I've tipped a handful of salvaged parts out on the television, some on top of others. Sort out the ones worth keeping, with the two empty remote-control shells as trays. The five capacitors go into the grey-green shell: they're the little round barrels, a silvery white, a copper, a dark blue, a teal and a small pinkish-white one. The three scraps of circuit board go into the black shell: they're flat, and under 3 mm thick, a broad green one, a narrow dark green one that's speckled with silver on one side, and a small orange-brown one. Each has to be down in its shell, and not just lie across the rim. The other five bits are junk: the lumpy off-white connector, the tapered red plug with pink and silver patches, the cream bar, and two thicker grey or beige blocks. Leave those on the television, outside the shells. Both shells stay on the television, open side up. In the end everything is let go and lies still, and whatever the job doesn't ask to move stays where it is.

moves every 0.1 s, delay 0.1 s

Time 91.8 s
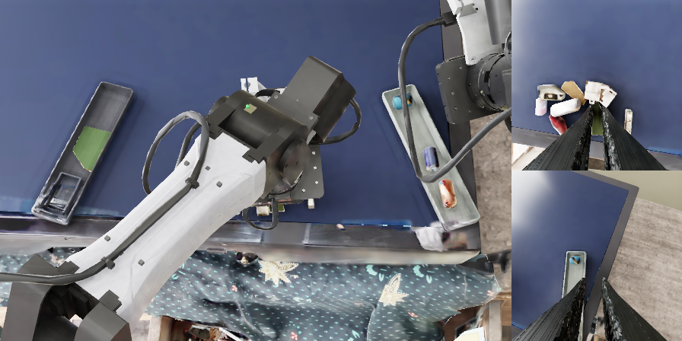C560 R547690389485581556596499528024 L494707367494592539600504507015

L502501499
L502501498
L502501498
R490499497501494498500 L501486497502501497500
R481499494502489497500 L500471496505501495500
R478499493502486496500 L500463496506501494500
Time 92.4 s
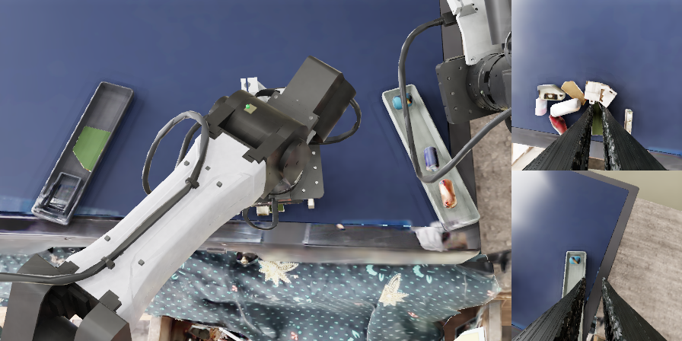C560 R547690389485581556596498530024 L494707367494592540600504507015

R470498491502483496507 L499449495509501492500
R467497491503480496507 L499434495512501490500
R470497492503482496505 L499427495513501490500
R469497491504481496505 L500416497516501488500
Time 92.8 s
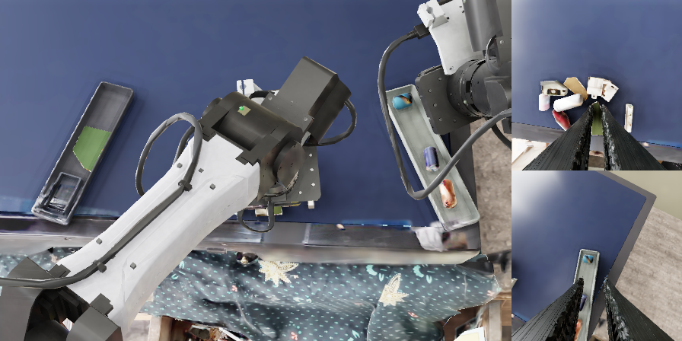C560 R539690387479581555590493544031 L494702365497591540600500506015

R478497494503486497505 L500428498514501490500
R475497493504484497500 L500425498515501489500
R477496494504485498500 L500427499515500490500
R469496492504481497500 L500433499514500490500
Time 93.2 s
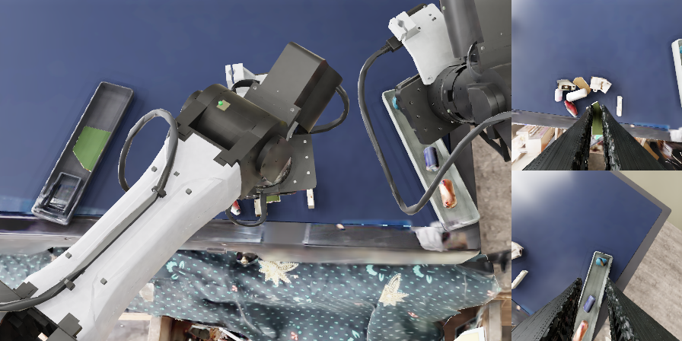C560 R533690385475581553583489555035 L493694364500590544600497506015

R462496490505477497500 L500438500514500491500
R460495490506476497508 L487445507513503493500
R461495491506477497508 L474450515513506495500
R466495494506479498505 L465453520513509497500
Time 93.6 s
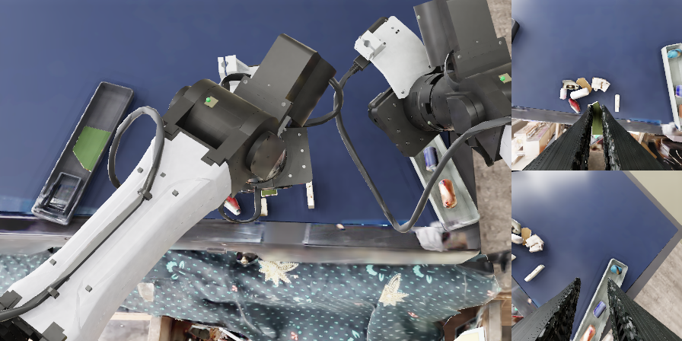C560 R524690381467580550570485570042 L490690365502589545600495506015

R467495495506480498505 L463454524514511498500
R467498495506480498505 L469453525515514498500
R467501495505480498500 L474453523516516498500
R465504494504480498500 L474453523517517498500
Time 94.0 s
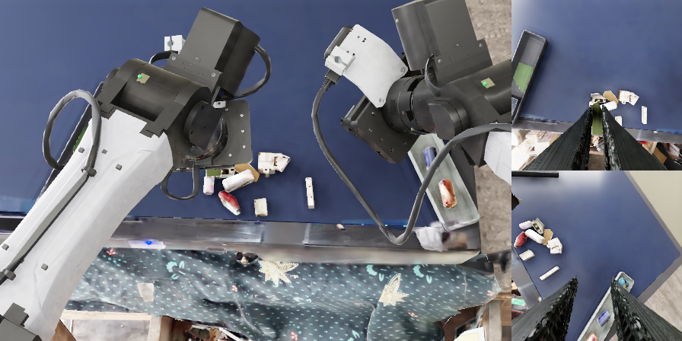C560 R516687379461578549556479580047 L475691372501590544600499500015

R465506495504480498500 L473452524517517498500
R466511495503481498500 L473451525518516499500
R466518493502480497508 L473450527518516499500
R466520493501480497508 L473451527519517500500
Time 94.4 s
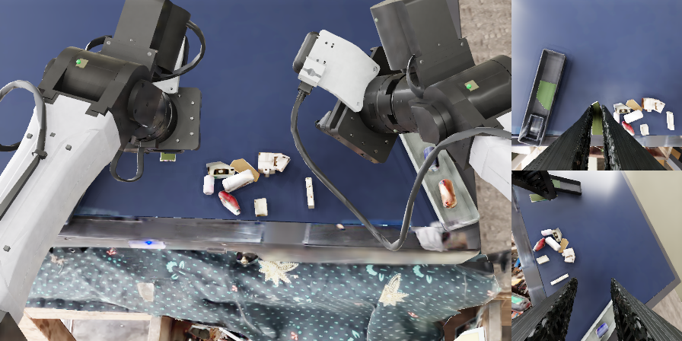C560 R508683377453575547542472586050 L462692378504589545600500491015

R466518494501480497505 L475452527519517500500
R465517493502480497505 L475454530519517500500
R466517491501480497505 L475457532518517501500
R467519489501480497500 L476459534518517501500
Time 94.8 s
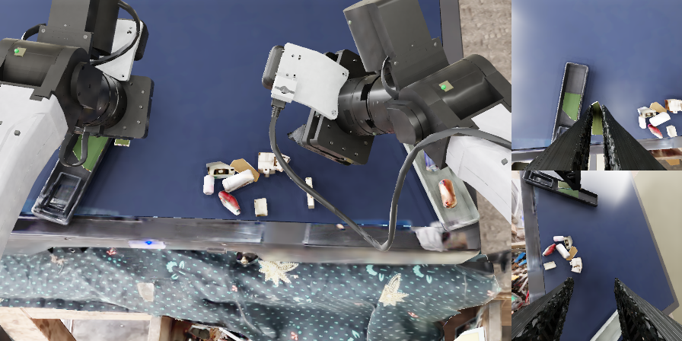C560 R500682375447573543527466590058 L449689383508588548598502480015

R466521489500480498505 L483478532514515501500
R468523489500480498500 L490493527509513501500
R469524490499481498500 L498499524507512500500
R475524491498485498500 L503490522509510500500
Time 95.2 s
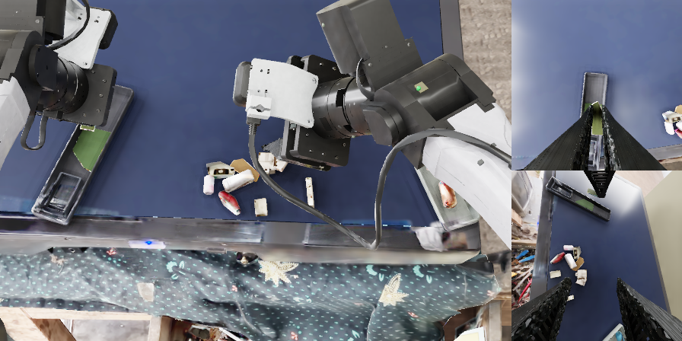C560 R491683373441571537511462592062 L442695389511588545596503472015

R479529492496487497500 L505477517511508499500
R482534493495489496500 L506466515513506499500
R483536494495490496500 L506462515514505499500
R485537493494491496500 L506463514513504499500
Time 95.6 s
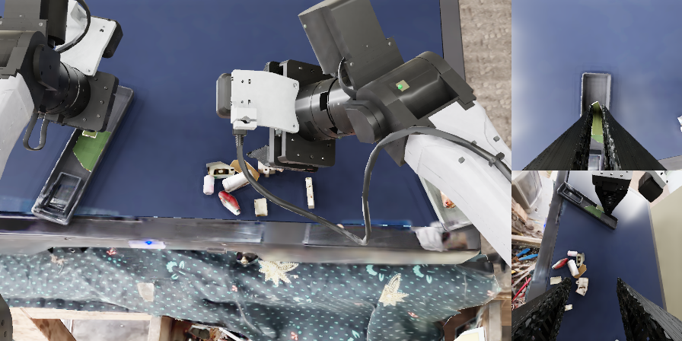C560 R488685373439572533503460592062 L441699390512589543595502469015

R486535493494492497500 L506464514513504499500
R486531494494493498500 L506464514513504499500
R487529495494493498500 L505468512512503499500
R486529495495493498500 L504474508509502499500
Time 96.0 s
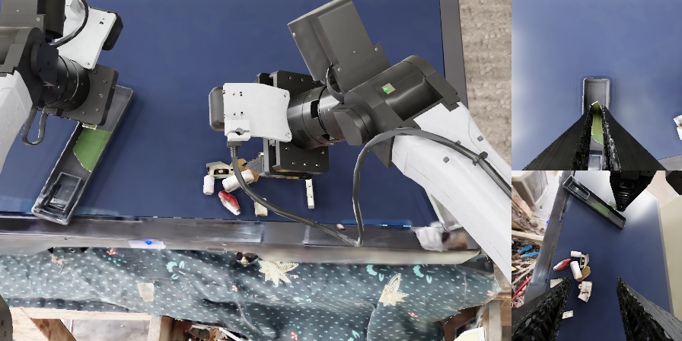C560 R486689372439573530499462592062 L442696392514587548594503467015

R487530494494494498500 L503478504507501499500
R489530493494494497500 L502480502506501500500
R490527493494495498500 L501483500504500500500
R491525494495496498500 L501488499
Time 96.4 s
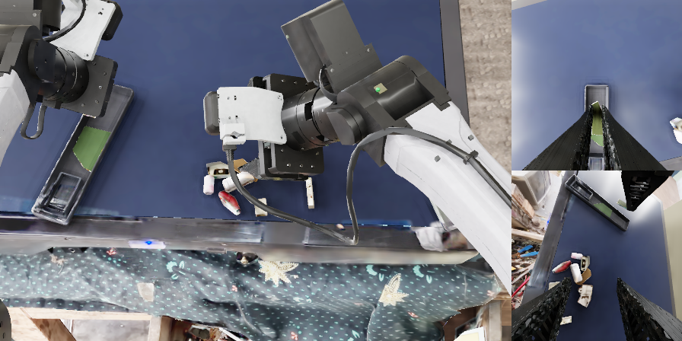C560 R484690372438574528496462592062 L442691394515584552594505466015

R492524494495496498500 L501496499
R492524494495496498500 L501503499
R492524494495497498500 L500505498
R493521495495497498500 L499505498
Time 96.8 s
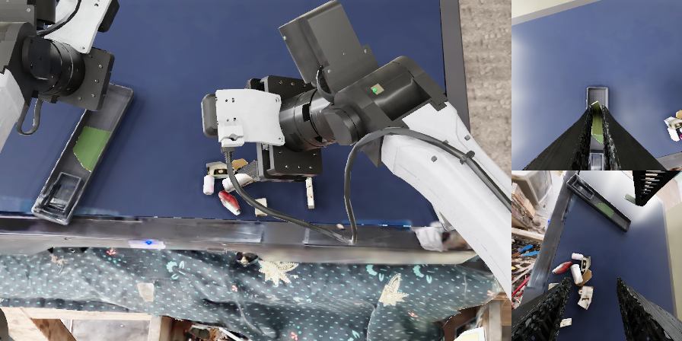C560 R483693372438574526494463593062 L442689394515583554594505466015

R496514496496498499500 L499505499
R499505498 L499505498
R501498500 L499504499
R501497501 L499504499
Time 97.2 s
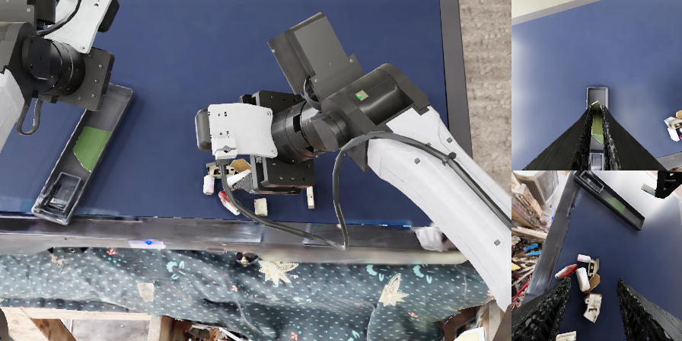C560 R482697370439576522492467594062 L442689394515583554594505466015

R501497501 L499504498
R501497502 L499504499
R501497502 L499504499
R501497502 L500504499
R501499501 L500504499
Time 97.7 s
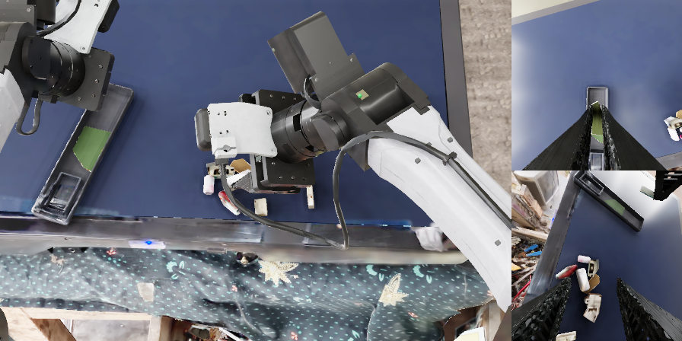C560 R482697370439576522492466594062 L442689394515583553594505466015

L499504499
L499504500
R502510496498500499495 L501515504496500500500
R503518492497500498495 L503525508493500501500
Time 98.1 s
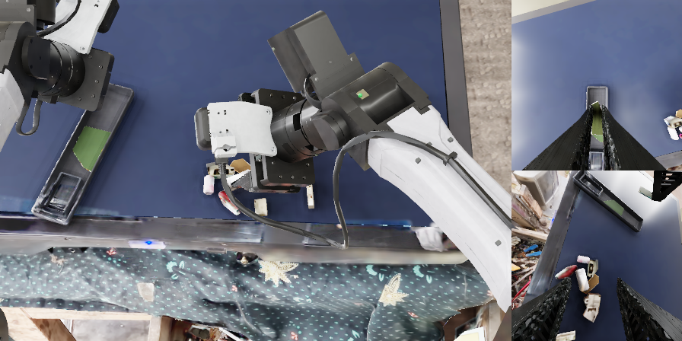C560 R482696370439576522492466594061 L442689393515583553594505466015

R503519492497500498492 L503527508493500501500
R501508496500500500492 L503536506490500501500
R497491502504500502492 L503536502490500501500
R497488503504500503492 L504530504492500501500
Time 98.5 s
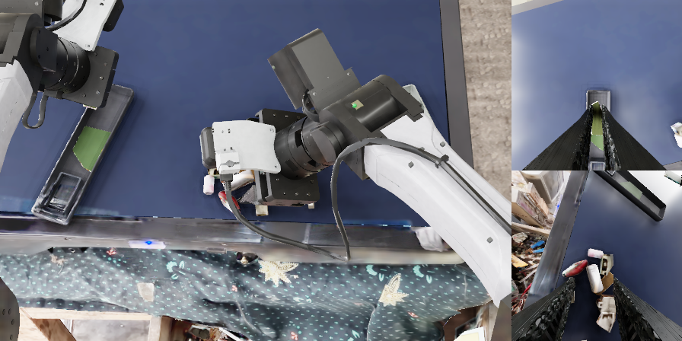C560 R484704368442579517491473596050 L442694397514586549594504466015

R497488502504500502492 L504528501492500501500
R497488502504500502492 L504522500494500500500
R498489501504500502492 L504521499495500500500
R499490500503500502492 L504521498496500500500
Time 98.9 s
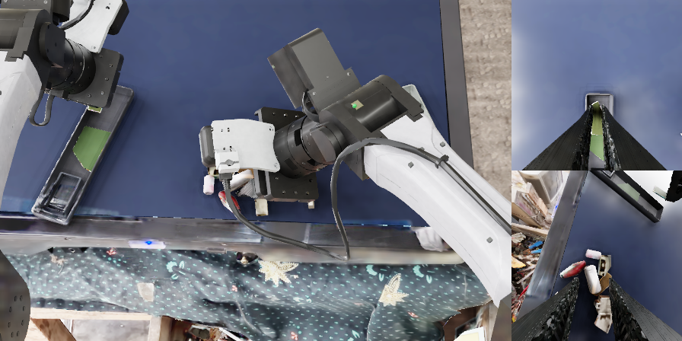C560 R483704369441579518491471595039 L443698398514588546594503466015

R499490500502500501493 L504523498496500500500
R498490501 L504526499496500500500
R499493501 L505527500496500500500
R499494500 L505523502
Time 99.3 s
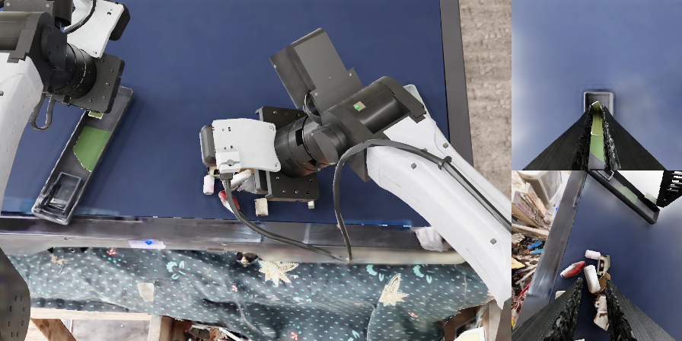C560 R483703368440578519491470595032 L442700397514589544594502466015

R499494500 L505521503
R499495500 L505521503
R499496500 L504520502
L504520502
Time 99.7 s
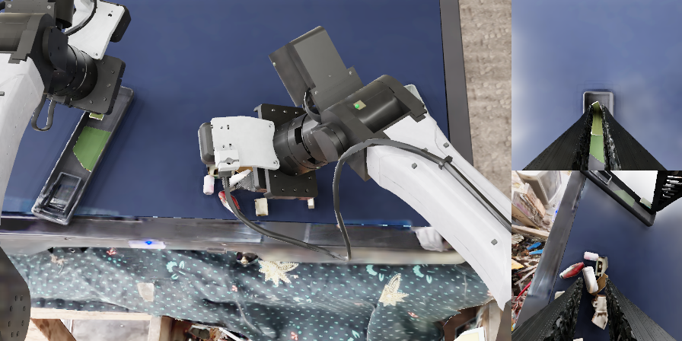C560 R483701369440577520491469595032 L443701397514589544594502466015

R501501499 L504518502
R502502499 L502511502
R502502499 L501504501
R502502499
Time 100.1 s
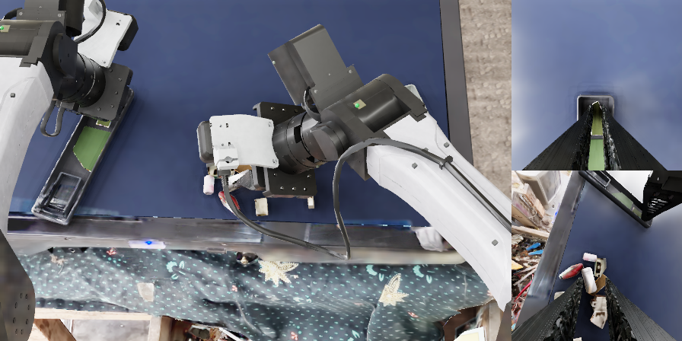C560 R482701369439577520491469595032 L444705398514589543594502466015

R502502499
R502502499
R501502499
hold
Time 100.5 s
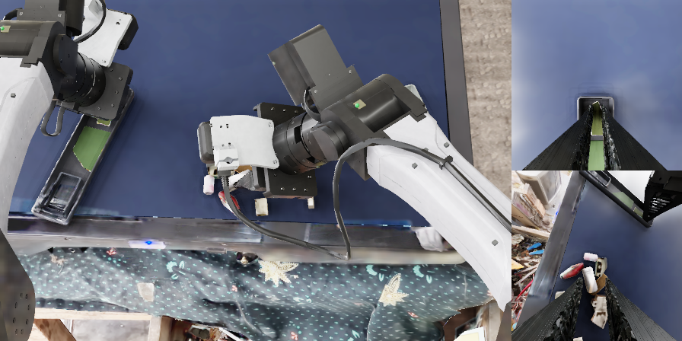C560 R483701369440577520491469595032 L444705398514589543594502466015

hold
R501506500
R501509500499500499500
R501512500
R500515500498500498500
R500516500498500498500
R500518500497500498500
R500521500496500498500
R500522500496500498500
R500522500496500498500
R500522500497500498500
R500522500497500498500
R500522500497500498500
R500522500497500498500
R500522500497500498500
R500522500497500498500
R500520500497500498500
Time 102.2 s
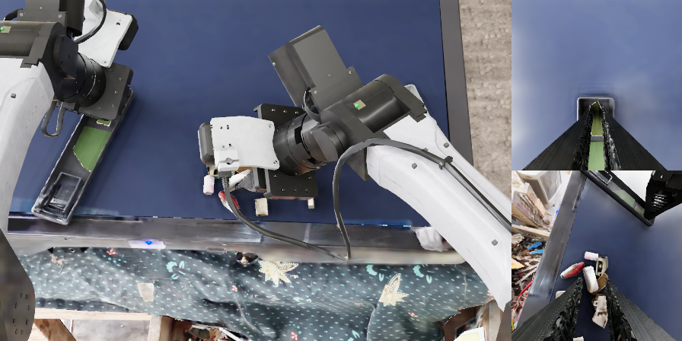C560 R483702368441578519491470595032 L444706398514589543594502466015

R499517501
R499514502
R499507502
R499502501
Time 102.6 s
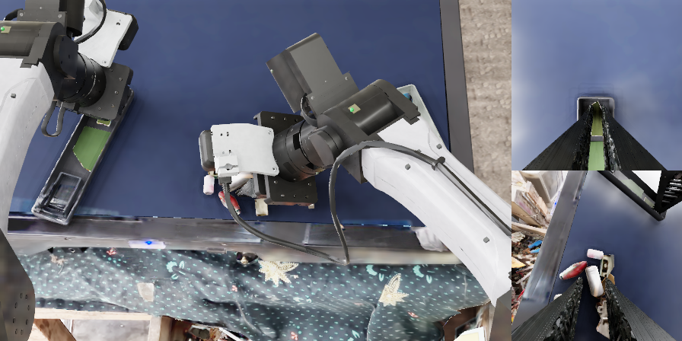C560 R483706368441579518491472595032 L444706398514589543594502466015

R500502501
R500502501
R500502500
R500502500
R500502500
R500502500
R500502500
R500502500
R500502500
R500502500500500500495 L500499501501500500514
R500502500499500500495 L500499501501500500508
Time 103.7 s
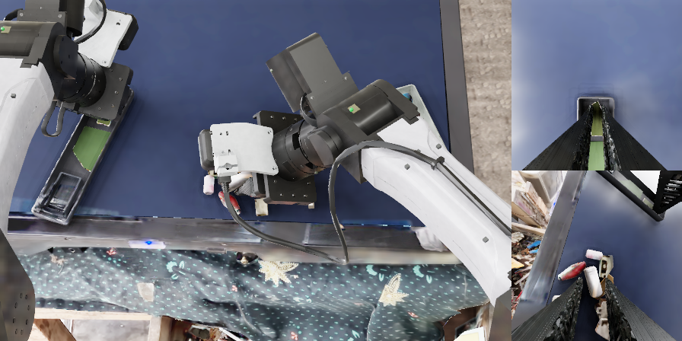C560 R483706369441579518491472595030 L444706398514589543594502466019

R501501500500500499492
R501501500500500499492
R502501499500500499492
R502500500500501499492
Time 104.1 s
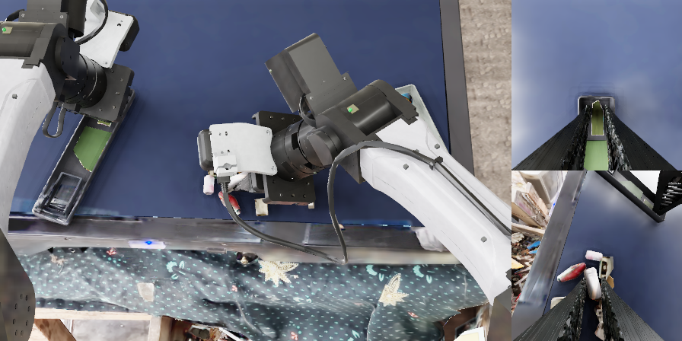C560 R482706369441579517490472595020 L444706398513589543594503466023

R502500499500500499492
R502500499500500499492
R502500499500500500493
R502500499500500500495
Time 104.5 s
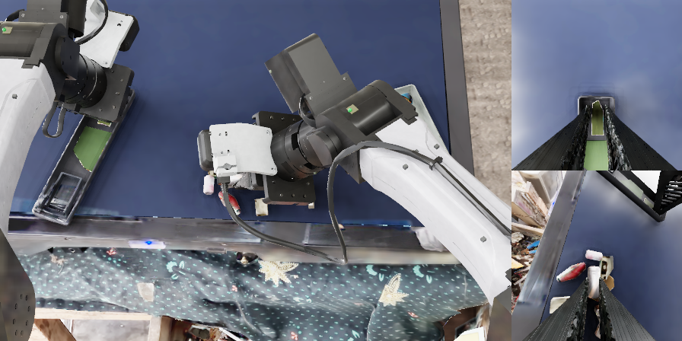C560 R482706369441579518490472595015 L444706398513589543594503466023

R502500499499500500495
R502500499499500499506
hold
hold
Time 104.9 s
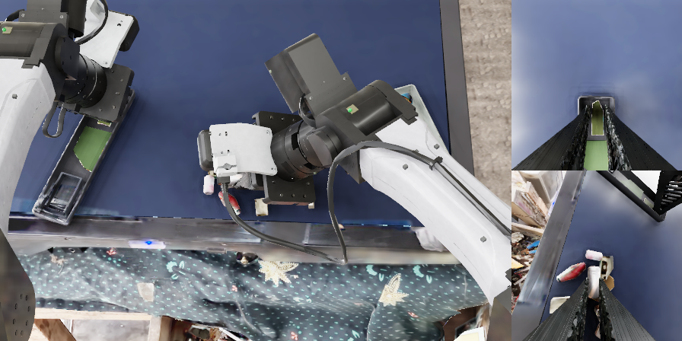C560 R482706369441579518490472595015 L444706398513589543594503466023

hold
R502484498502500501500
R502469498505500503500
R502467498505501504500
R503454496507501505500
R503439496510500507500
R501437497510500508500
